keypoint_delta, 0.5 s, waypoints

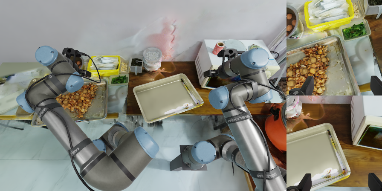R 391 626 509, 1 88 48, 100 -2 1, 88. L -375 639 539, 0 89 46, 98 8 -17, 88. Camera 1046, -1 85 52, 100 1 0

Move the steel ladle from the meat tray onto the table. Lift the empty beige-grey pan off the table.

L376540553467530422524495524
